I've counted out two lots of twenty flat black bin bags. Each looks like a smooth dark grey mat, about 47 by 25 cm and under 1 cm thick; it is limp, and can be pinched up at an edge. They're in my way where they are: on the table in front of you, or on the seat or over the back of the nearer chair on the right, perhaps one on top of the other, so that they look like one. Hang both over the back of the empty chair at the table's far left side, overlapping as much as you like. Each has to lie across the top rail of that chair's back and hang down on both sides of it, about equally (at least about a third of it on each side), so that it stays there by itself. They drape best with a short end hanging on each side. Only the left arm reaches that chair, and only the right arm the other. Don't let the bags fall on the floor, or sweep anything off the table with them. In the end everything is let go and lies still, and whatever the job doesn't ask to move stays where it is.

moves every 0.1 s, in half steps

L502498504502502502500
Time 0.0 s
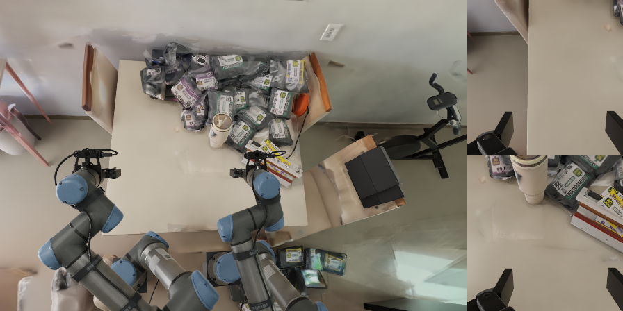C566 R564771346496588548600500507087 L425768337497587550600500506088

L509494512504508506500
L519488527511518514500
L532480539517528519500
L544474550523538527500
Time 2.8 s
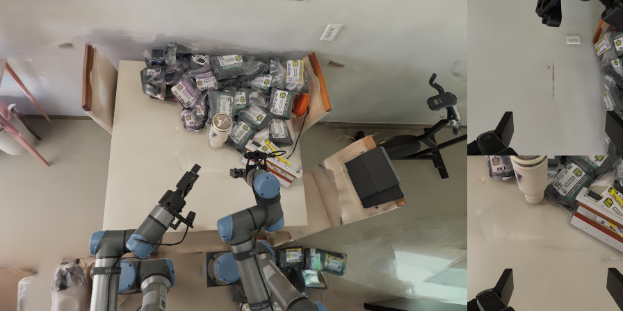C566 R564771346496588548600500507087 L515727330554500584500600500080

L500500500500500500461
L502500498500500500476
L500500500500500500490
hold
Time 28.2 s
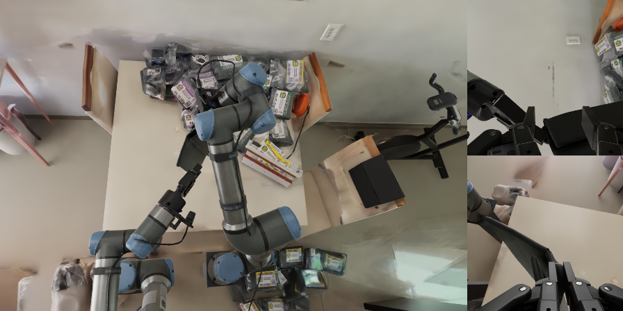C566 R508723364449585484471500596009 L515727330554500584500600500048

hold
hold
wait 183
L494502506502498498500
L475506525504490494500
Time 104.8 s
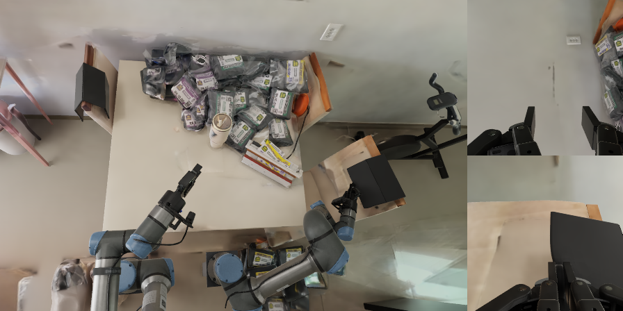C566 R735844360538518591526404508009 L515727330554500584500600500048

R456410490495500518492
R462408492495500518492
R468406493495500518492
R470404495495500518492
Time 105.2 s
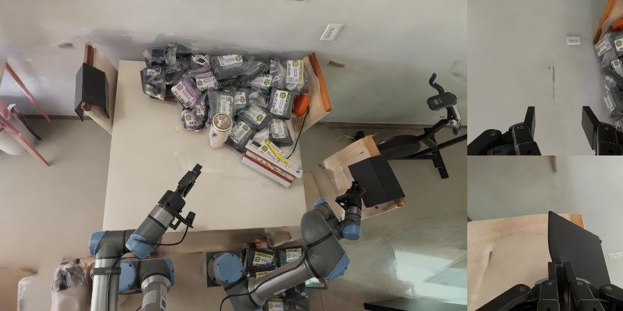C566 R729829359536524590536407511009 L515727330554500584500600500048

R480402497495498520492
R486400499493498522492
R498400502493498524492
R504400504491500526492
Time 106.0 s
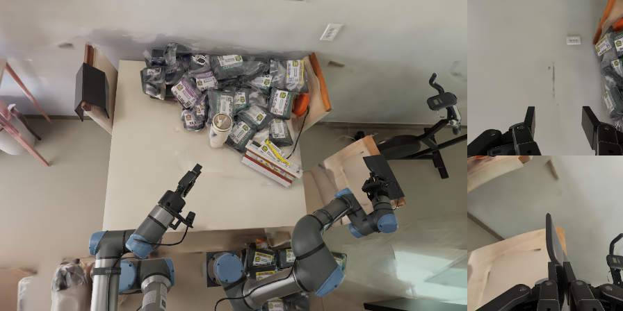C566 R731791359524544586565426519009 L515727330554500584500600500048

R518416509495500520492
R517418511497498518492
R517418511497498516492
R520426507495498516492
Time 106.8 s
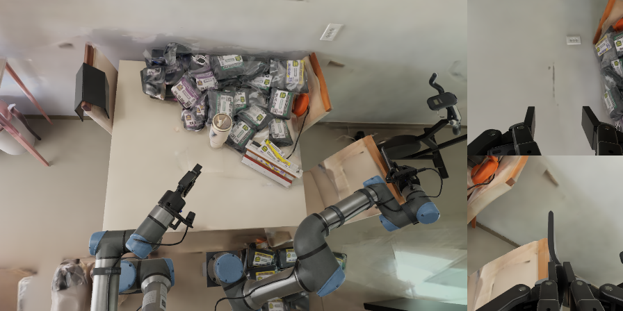C566 R738766362514552584578442523009 L515727330554500584500600500048

R498506502
R500504502
R500504502
R500504502
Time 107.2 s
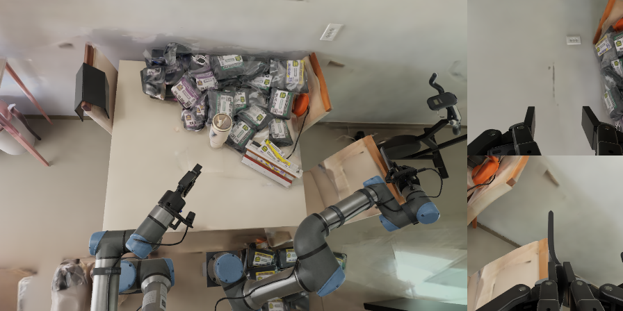C566 R738766362514552584579442523009 L515727330554500584500600500048

hold
hold
hold
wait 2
R494466498
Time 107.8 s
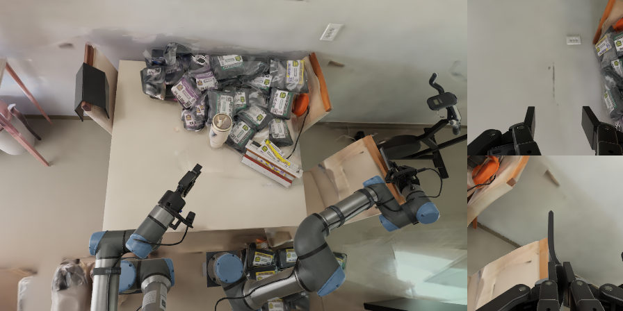C566 R738766362514553584579443523009 L515727330554500584500600500048

R488434495498500502492
R482406493
R480400491
R480404491500498502492
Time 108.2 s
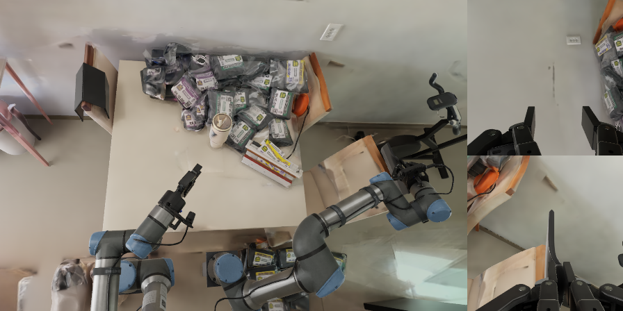C566 R736753361513554583579444523009 L515727330554500584500600500048

R480404491
R479404489498500502492
R479410487
R475406483498508502492
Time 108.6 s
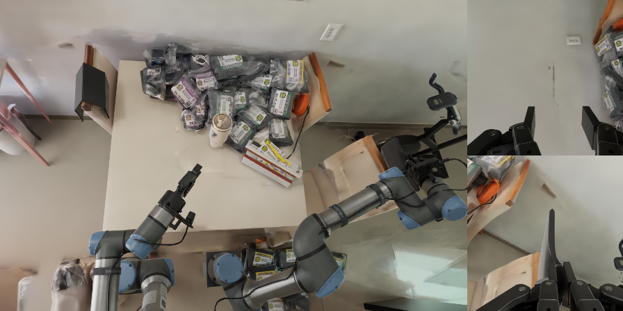C566 R732735359512555583580446524009 L515727330554500584500600500048

R471402483500512502492
R469400479500516502491
R467398477500516500492
R461404476500516500492
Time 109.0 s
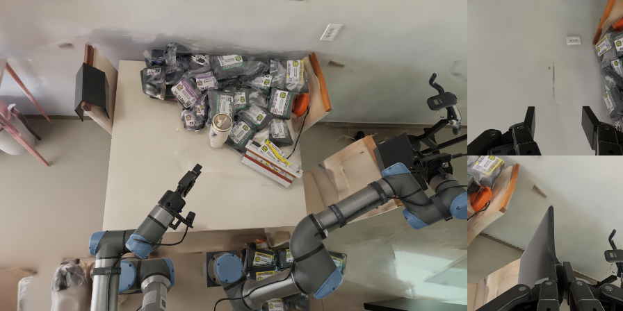C566 R726717355519555581583447516009 L515727330554500584500600500048

R453406476500516500492
R457436482500512504492
R463460488500508504492
R470480491500504506492
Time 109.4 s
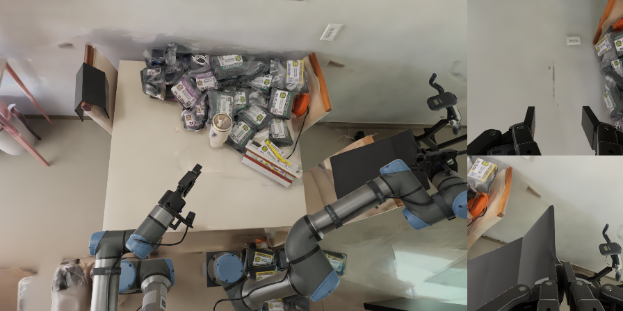C566 R719707352524556580585449511009 L515727330554500584500600500048

R468482491500504506492
R469482489500504506492
R467482489500506506492
R469482489500506506492
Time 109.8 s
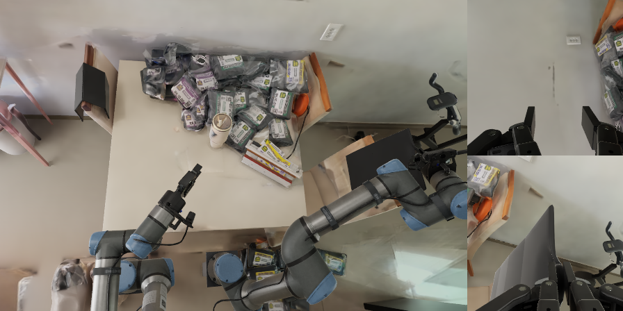C566 R714705351523557579588452508009 L515727330554500584500600500048

R478486495
R478492495500502504492
R474494495500502504492
R466494492500504506492
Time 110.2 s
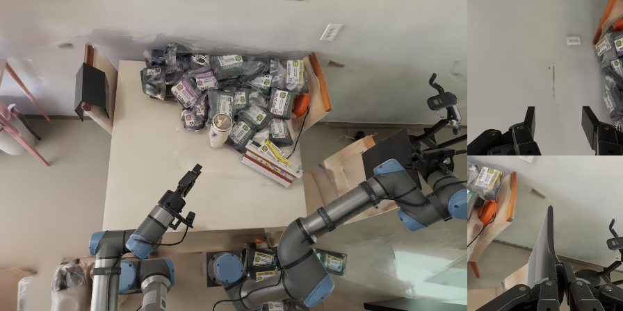C566 R710704350523557579589455507009 L515727330554500584500600500048

R466494492500504506492
R466494492500504508492
R466494492500504508492
R466494494500504508492
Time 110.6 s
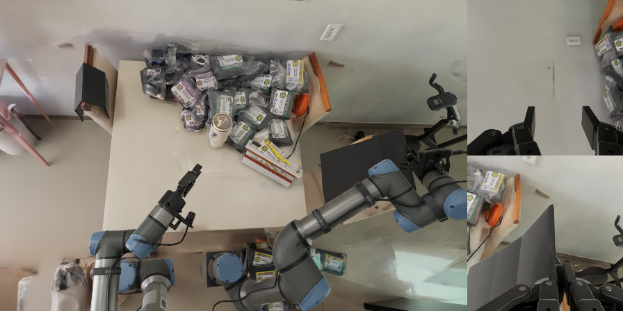C566 R704703349522559578592460505009 L515727330554500584500600500048

R470496493
R472494493500502504492
R470496493500504506492
R466494494500504508492
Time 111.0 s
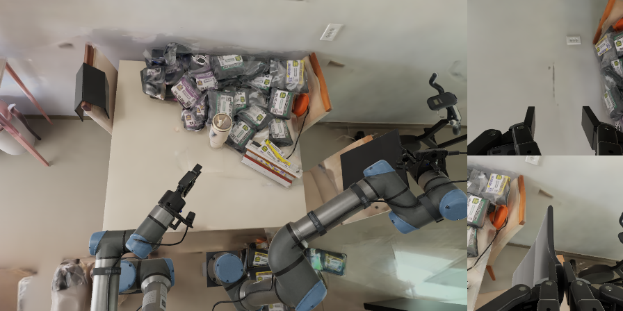C566 R699703348521559578593464503009 L515727330554500584500600500048

R464496492498504506492
R466496492498504506492
R466496492500504506492
R466496494500504508492
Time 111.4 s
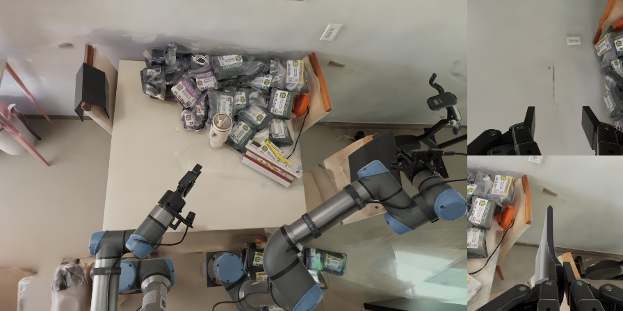C566 R693703347520561577595468501009 L515727330554500584500600500048

R472494493500502506492
R472496493500504506492
R470498493500504506492
R464496494500504506492
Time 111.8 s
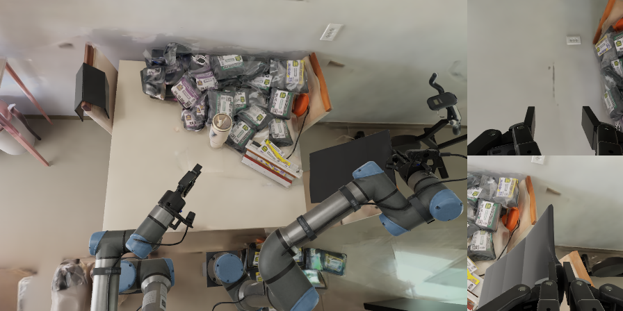C566 R687703346519562576596472499009 L515727330554500584500600500048

R466496492500504506492
R466498492500504506492
R466496492500504506492
R466494494500504506492
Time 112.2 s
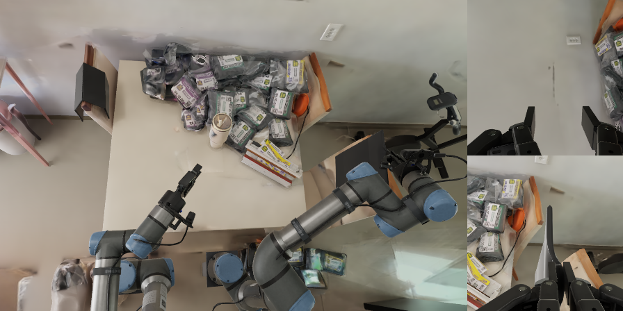C566 R681703345518562576597476497009 L515727330554500584500600500048

R472496493500502506492
R472498493500502506492
R470498493498504506492
R466498492498504506492
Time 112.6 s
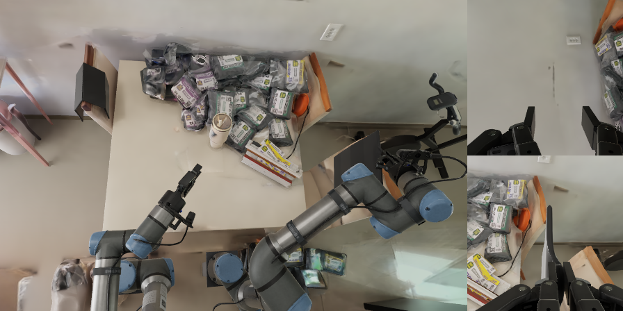C566 R676703344517564575598480495009 L515727330554500584500600500048

R466498492498504504492
R466498492498504504492
R466496494498504504492
R466498492498504506492
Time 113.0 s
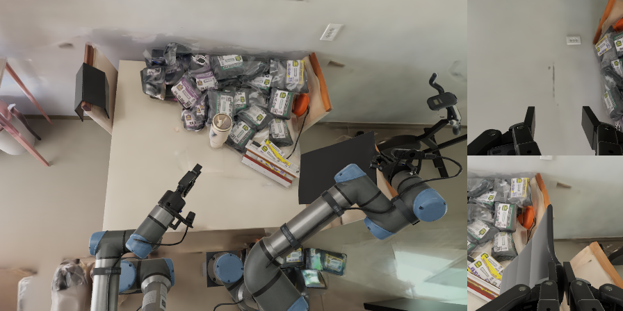C566 R670703343516565574598483493009 L515727330554500584500600500048

R472498493500504504492
R472498493498504504492
R472498493498504502492
R468498491496504504492
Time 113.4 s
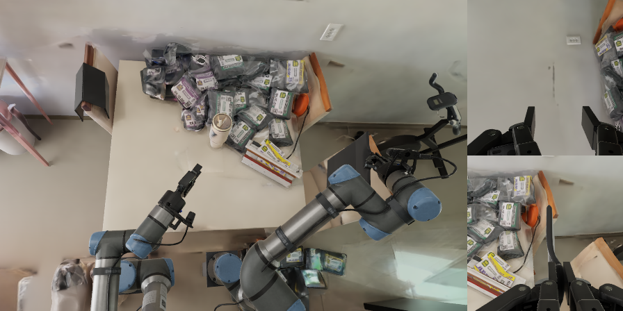C566 R665703342516566573599485491009 L515727330554500584500600500048

R466498492498506504492
R466498492496506504492
R466498492498504504492
R468498491496504504492
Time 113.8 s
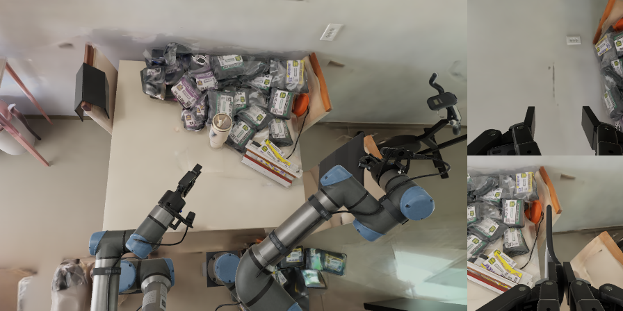C566 R659703341517568571599488489009 L515727330554500584500600500048

R472498493
R472498493496504502492
R472500493498504502492
R468500491496506504492
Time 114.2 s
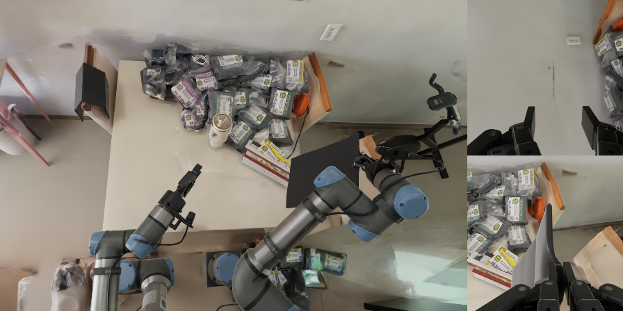C566 R654703340517570569599490486009 L515727330554500584500600500048

R466500492498504504492
R466498492496504504492
R466498492498504502492
R468500491496506502492
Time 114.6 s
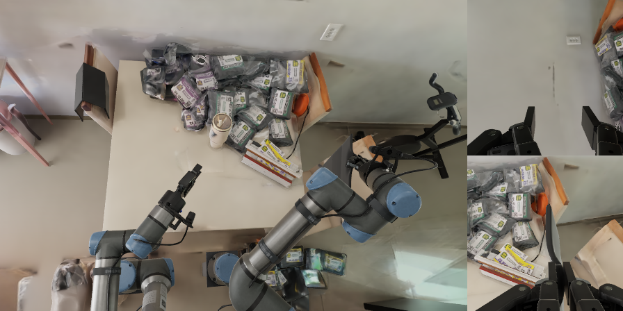C566 R648703339517572567598492484009 L515727330554500584500600500048

R474498493
R474500493498504504492
R472500493498504504492
R466500492496504504492
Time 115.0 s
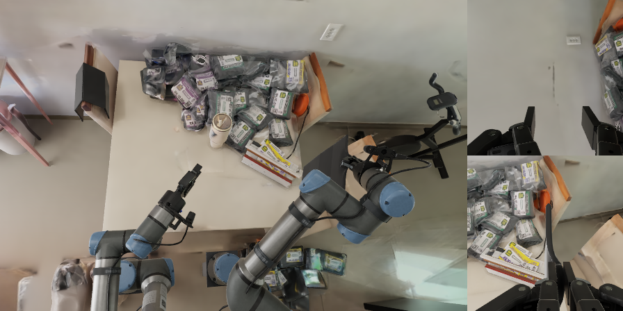C566 R643703338517573566598494482009 L515727330554500584500600500048

R466498492496504502492
R468500491496504504492
R468500491498506504492
R470500491496506504492
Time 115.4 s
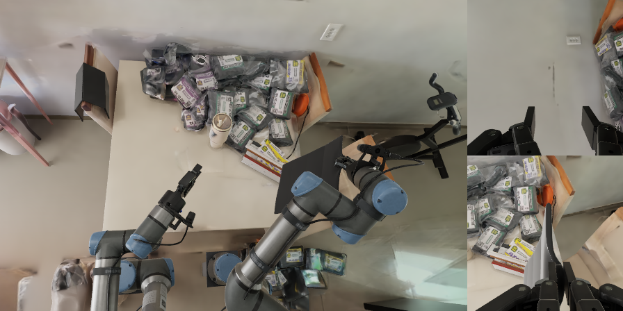C566 R637704337517575564598496479009 L515727330554500584500600500048

R472498493
R476498493498502502492
R478498493498502502492
R478500493
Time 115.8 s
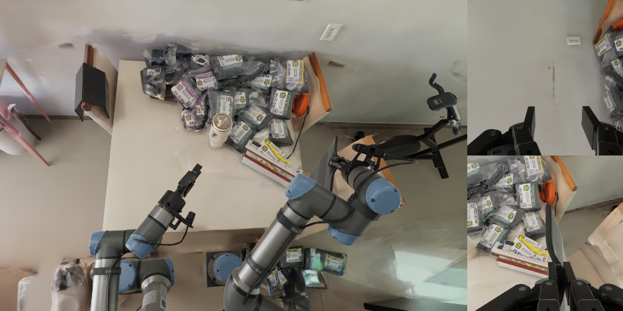C566 R632704336517577562597497478009 L515727330554500584500600500048

R480500495498504502492
R482498495
R484500495498504502492
R486500495
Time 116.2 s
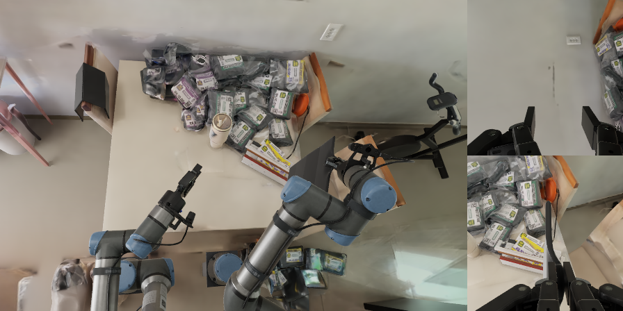C566 R629704336517577561597498476009 L515727330554500584500600500048

R488500495
R488498495500502502492
R490500496
R490500496
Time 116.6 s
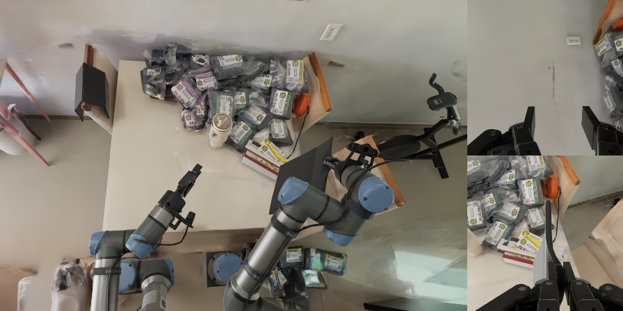C566 R627704336516578560597499475009 L515727330554500584500600500048

R492498496
R492498496498502500492
R494498496
R494498496
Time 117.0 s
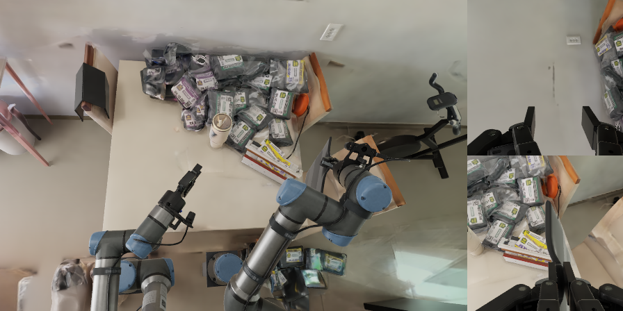C566 R626704335517579560597499475009 L515727330554500584500600500048

R494500496
R494500496
R494500496
R496500496500502502492
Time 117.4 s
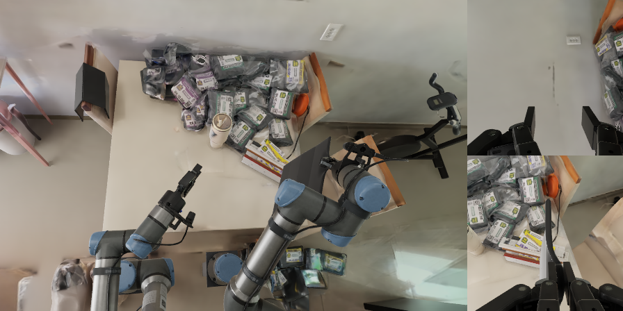C566 R625704335517579560597499474009 L515727330554500584500600500048

R494500496
R496498496
R494500498
R496500496
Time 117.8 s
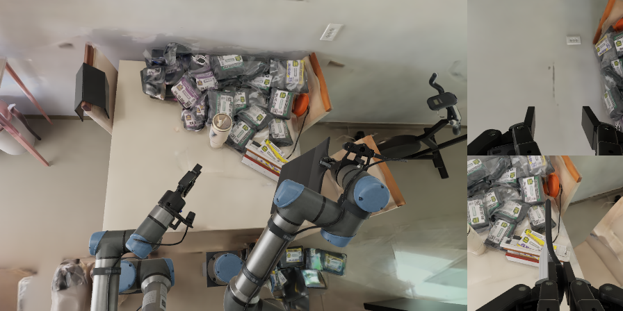C566 R624704335516579559597500474009 L515727330554500584500600500048

R494498496498502500492
R496498496
hold
hold
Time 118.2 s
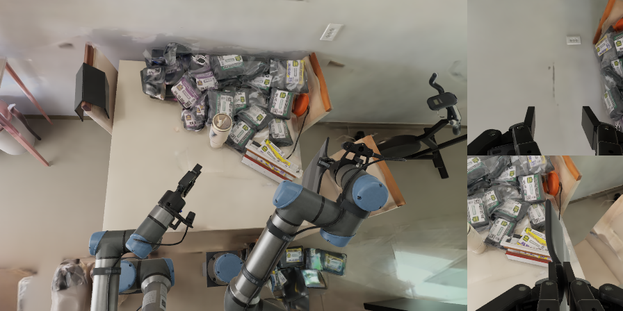C566 R623704335516579559596500473009 L515727330554500584500600500048

hold
hold
hold
hold
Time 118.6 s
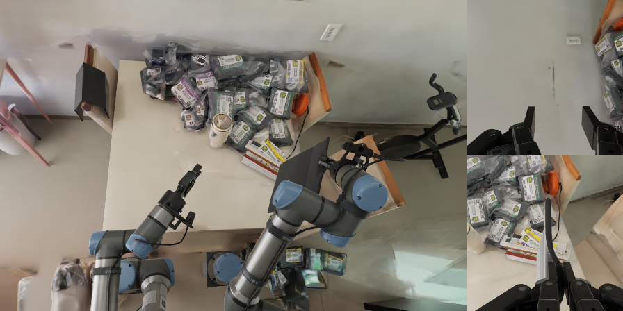C566 R623704334517579559596500473009 L515727330554500584500600500048

hold
hold
hold
hold
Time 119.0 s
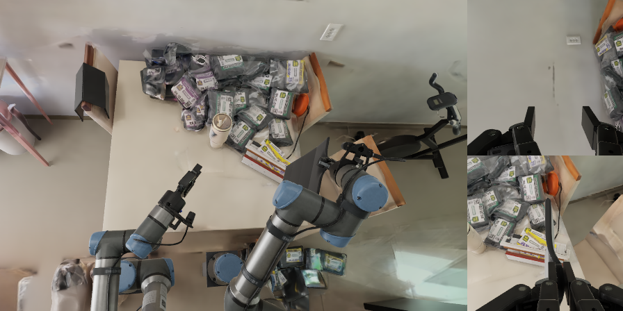C566 R623704334517579559596500473009 L515727330554500584500600500048

hold
hold
hold
hold
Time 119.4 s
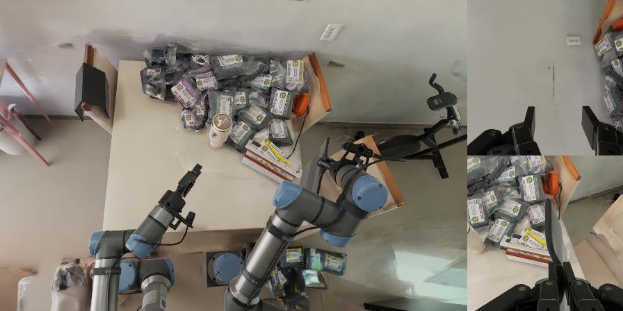C566 R623704334517579559596500473009 L515727330554500584500600500048

hold
hold
hold
hold
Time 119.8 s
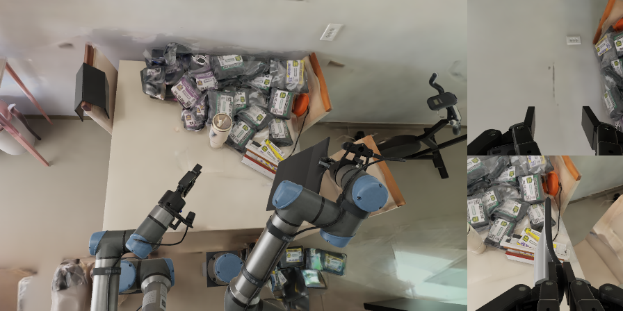C566 R623704334517579559596500473009 L515727330554500584500600500048

hold
hold
hold
hold
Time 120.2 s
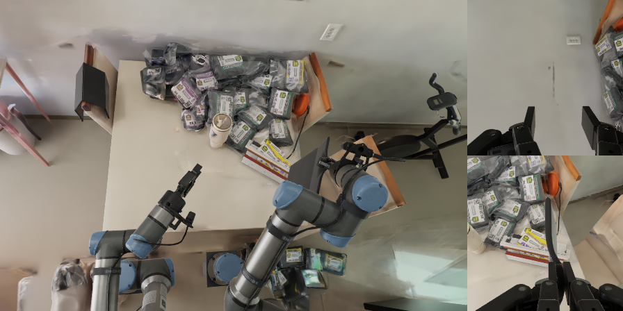C566 R623704334517579559596500473009 L515727330554500584500600500048

hold
hold
hold
hold
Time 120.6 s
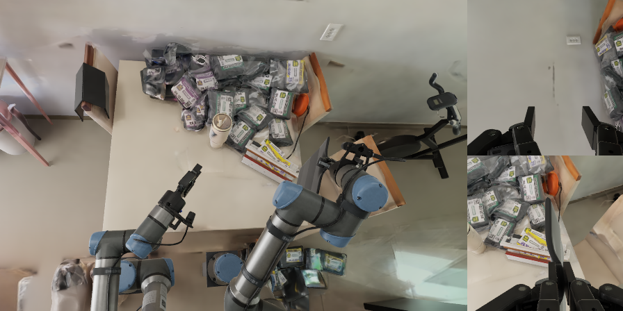C566 R623704334517579559596500473009 L515727330554500584500600500048

hold
hold
hold
hold
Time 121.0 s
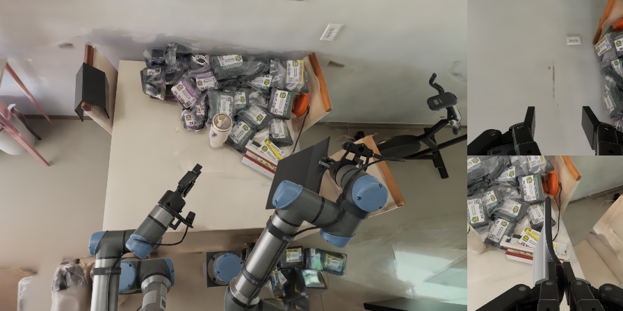C566 R623704334517579559596500473009 L515727330554500584500600500048

hold
hold
R490504502496506504492
R478510505492512508492
R470512505488514511492
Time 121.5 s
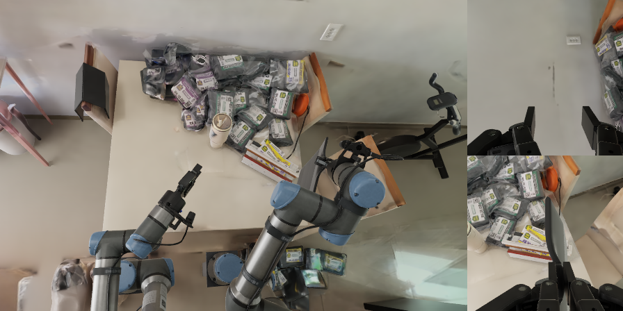C566 R620705335517581556595502469009 L515727330554500584500600500048

R472512505488514511492
R472512505488514511492
R472512507488514511492
R470514507486514511492
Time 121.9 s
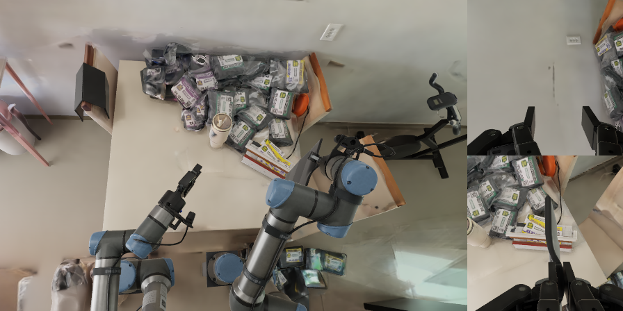C566 R615707336516586548591506460009 L515727330554500584500600500048

R472512507486514511492
R472512505488516511492
R472512505488516511492
R470514505488514511492
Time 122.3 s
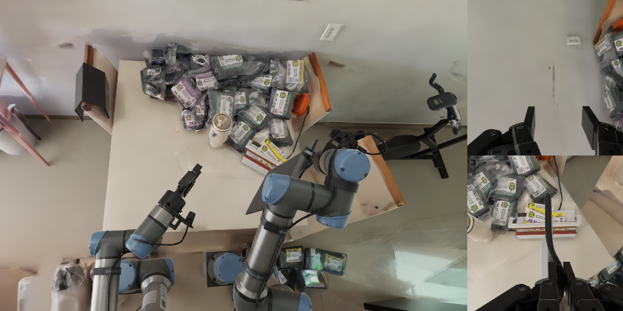C566 R610709336514591540587508451009 L515727330554500584500600500048

R472512505486514511492
R472512505488514511492
R472512507488516511492
R470514507488514511492
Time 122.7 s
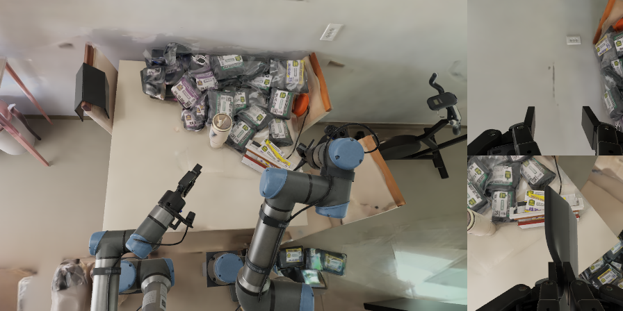C566 R605711337511594532581510442009 L515727330554500584500600500048

R472512507486514511492
R470512505486514511492
R470512505486514511492
R468514505488514511492
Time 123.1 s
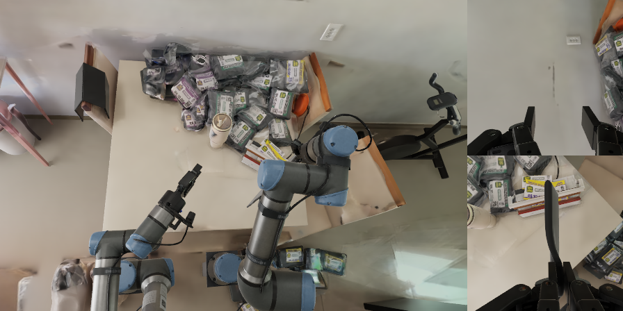C566 R599713338507597523575510434009 L515727330554500584500600500048

R472512505488514511492
R470512505488514511492
R470512505486514511492
R468514507486516511492
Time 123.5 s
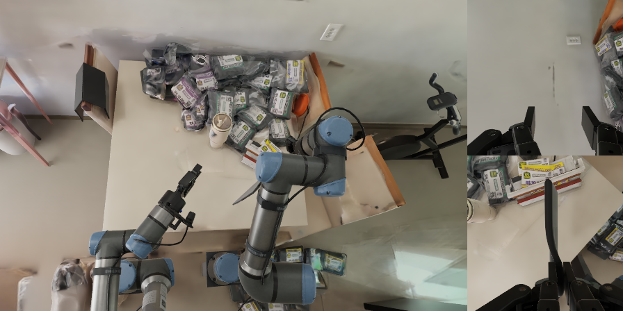C566 R594716339502599515568510427009 L515727330554500584500600500048

R472512507488516511492
R472512505488514511492
R470512505489514513492
R468514505487514513492
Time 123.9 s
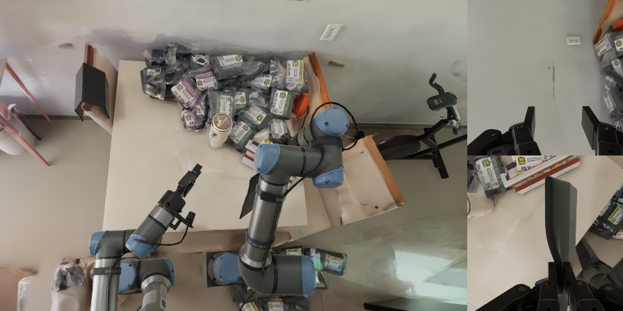C566 R588718340496600508560509420009 L515727330554500584500600500048

R470512507488514511492
R470512505488514511492
R470510507488516511492
R468510505486516511492
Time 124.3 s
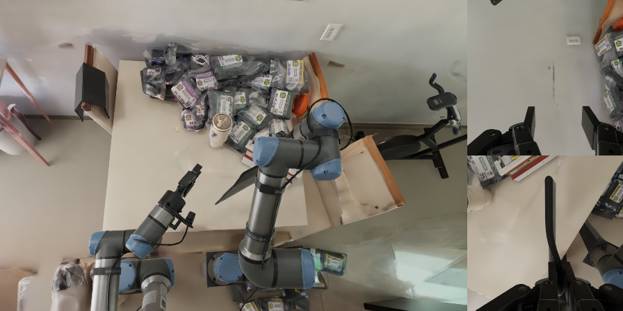C566 R583720341489599501551506414009 L515727330554500584500600500048

R470510507486514511492
R470510507486514511492
R470510507488514511492
R468508507488514511492
